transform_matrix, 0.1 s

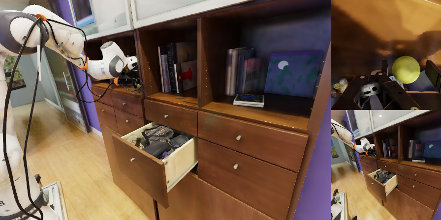R 655 330 17, 58 29 -77, -45 89 0, 60. Camera 166 -613 238, 55 76 -35, 79 -61 -8
matrix: -0.683 -0.449 0.576 0.655 -0.345 0.894 0.287 0.330 -0.644 -0.003 -0.765 0.017; gripper: 0.060

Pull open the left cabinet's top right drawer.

matrix: -0.702 -0.426 0.571 0.611 -0.331 0.905 0.269 0.319 -0.631 0.000 -0.776 0.047
